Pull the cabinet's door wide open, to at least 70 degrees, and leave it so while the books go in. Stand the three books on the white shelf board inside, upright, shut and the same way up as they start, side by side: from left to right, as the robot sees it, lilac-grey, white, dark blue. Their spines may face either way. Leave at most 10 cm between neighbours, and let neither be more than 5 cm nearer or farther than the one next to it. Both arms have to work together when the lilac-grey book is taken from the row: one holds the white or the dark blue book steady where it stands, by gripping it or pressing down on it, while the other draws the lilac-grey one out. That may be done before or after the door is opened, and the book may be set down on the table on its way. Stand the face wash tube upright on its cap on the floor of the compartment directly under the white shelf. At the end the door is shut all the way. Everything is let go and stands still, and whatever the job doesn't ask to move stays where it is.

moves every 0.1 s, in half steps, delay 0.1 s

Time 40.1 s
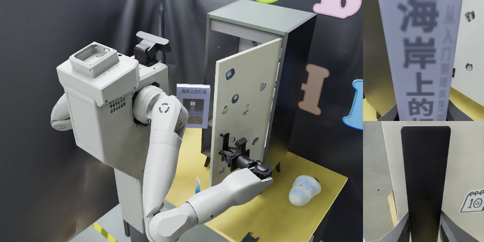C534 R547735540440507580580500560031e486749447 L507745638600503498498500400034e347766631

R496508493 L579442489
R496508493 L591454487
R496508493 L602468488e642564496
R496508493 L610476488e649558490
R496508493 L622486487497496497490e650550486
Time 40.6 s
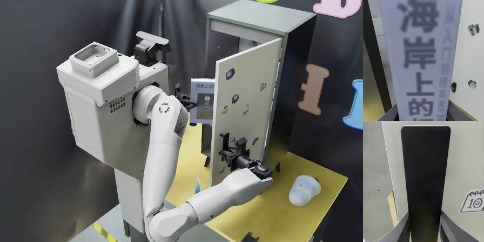C534 R547735540440507580580500560031e486749447 L526736635600503499499500400034e373780632

R496508493 L629494483e650538486
R496508493 L633502488497494497490
R496508493 L635506494497492497490
R496508493 L630510509497484497490
R496508493 L623512519497478497490
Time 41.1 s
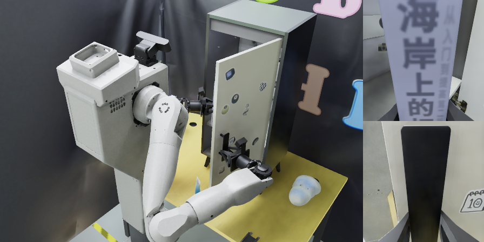C534 R547735540440507580580500560031e486749447 L555740632600503505505500400034e404787628

R496508493 L591510544497464497490
R496508493 L563510557497458497490
R496508493 L530506567497454497490
R496508493 L514508569497456497490
R496508493 L507510567499458498490
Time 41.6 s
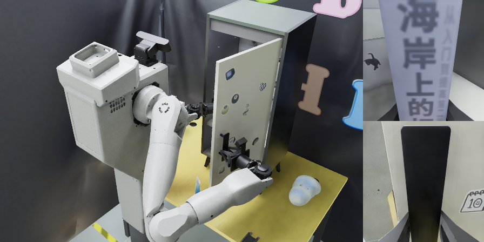C534 R547735540440507580580500560031e486749447 L571744646593502538538501407034e423789617

R496508493 L506512560499464498490e539498457
R496508493 L512518537497478500490
R496508493 L517526520496490498490
R496508493 L519528507
R496508493 L515528506e503498516
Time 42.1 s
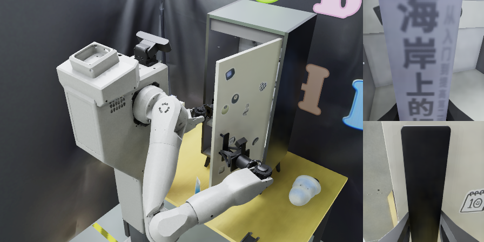C534 R547735540440507580580500560031e486749447 L573750658582501558558499418034e429789610

R496508493 L508516504e501498517
R496508493 L505512503
R496508493 L504510499
R496508493 L504510499
R496508493 L504510499
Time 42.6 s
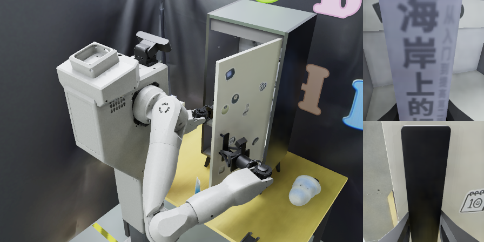C534 R547735540440507580580500560031e486749447 L574750659581500558558498419034e429789612

R496508493 L503510500
R496508493 L502510499
R496508493 L502510499
R496508493 L502508499
R496508493 L500506500
R496508493 L500506500
R496508493 L502504499
R496508493
R496508493
R496508493 L500502500501500502520
R496508493 L500502500501500502520
R496508493 L500502500500500500519
R496508493
R496508493
R496508493
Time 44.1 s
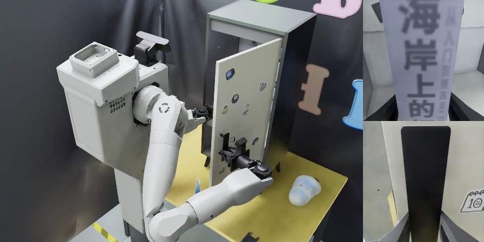C534 R547735540440507580580500560031e486749447 L574750659581500558558499419053e429789612

R496508493
R496508493 L478500487
R496508493 L458500472
R496508493 L446516448500504500500
R496508493 L446536436500508503500
R496508493 L461566431500516503500
R496508493 L478586433501522502500
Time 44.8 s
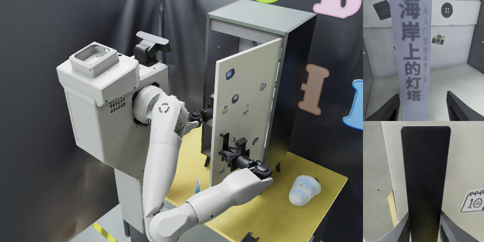C534 R547735540440507580580500560031e486749447 L566753648584499554554498416053e418790609

R496508493 L450596443501522502500
R496508493 L412596454501518504500
R496508493 L375588463500514503500
R496508493e496496498 L415560483501506504500e397486514
R496508493 L413550484500506503500e401480513
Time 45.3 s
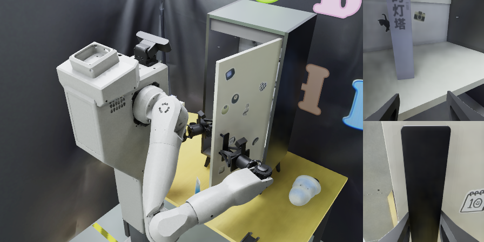C534 R547735540440507580580500560031e486749447 L549773636591500541541499409053e393790609

R496508493 L447522490
R496508493 L420536507499498498500
R496508493 L394570526500492503500
R496508493 L377584553501486504500
R496508493 L380594562499482506500
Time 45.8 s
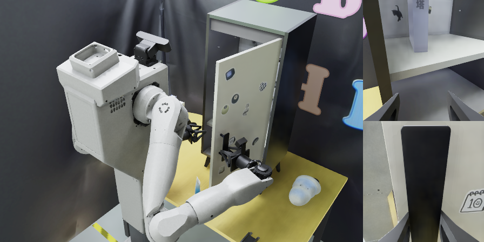C534 R547735540440507580580500560031e486749447 L530782638591498542542498409053e374785610

R496508493 L395588577498476504500
R496508493 L404580585500474503500
R496508493 L414580590500474503500
R496508493 L419578596498472501500
R496508493 L419582602500470503500
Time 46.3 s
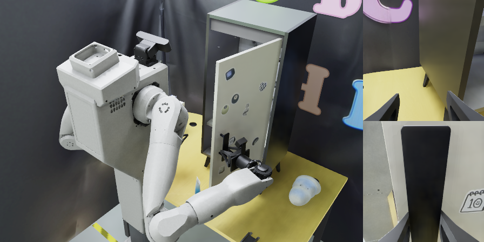C534 R547735540440507580580500560031e486749447 L506801659580499561561499420053e358778610

R496508493 L420578601500470503500
R496508493 L422578597498472501500
R496508493 L422578597498474501500
R496508493 L421578595498476501500
R496508493 L421576592500480500500
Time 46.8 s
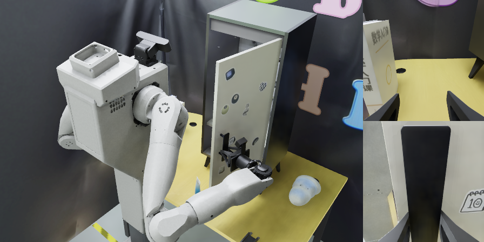C534 R547735540440507580580500560031e486749447 L486820684563500578578499437053e357777610

R496508493 L431566573500488500500
R496508493 L439556559
R496508493 L458538537
R496508493 L469524528
R496508493 L484510516
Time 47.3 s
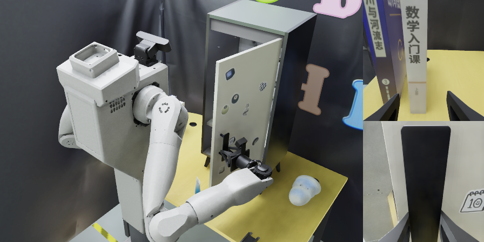C534 R547735540440507580580500560031e486749447 L472834698557501582582499443053e357777613

R496508493 L495500507
R496508493 L501496502
R496508493 L501496502
R496508493 L501496502
R496508493
R496508493
R496508493
R496508493
R496508493
R496508493 L511498517
R496508493 L524498532
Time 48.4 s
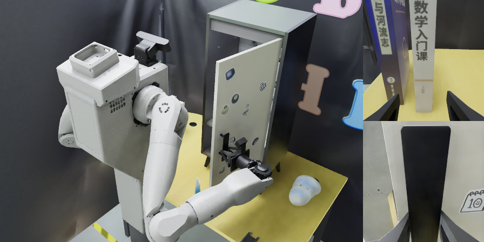C534 R547735540440507580580500560031e486749447 L471835700557500582582499443053e359778615

R496508493 L543494558
R496508493 L555494572
R496508493 L556496570
R496508493 L553496563
R496508493 L536500543e546516511
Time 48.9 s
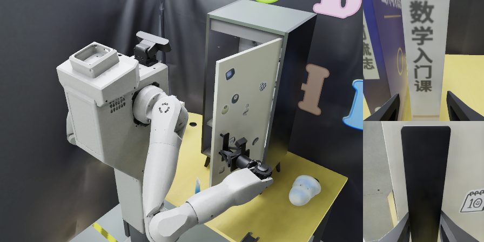C534 R547735540440507580580500560031e486749447 L480833714557499582582500443053e366780621

R496508493 L524502529e534512503
R496508493 L511506507498498501460
R496508493 L507510496498500501460
R496508493 L502508493500498500460
R496508493 L501508494498498501465
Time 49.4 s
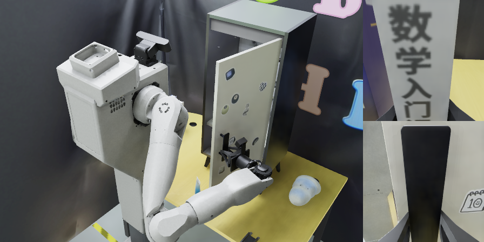C534 R547735540440507580580500560031e486749447 L484832720557499582582500443036e372782623

R496508493 L501510494498498501465
R496508493 L501508494497500500465
R496508493 L497482490
R496508493 L493456485
R496508493 L492448484
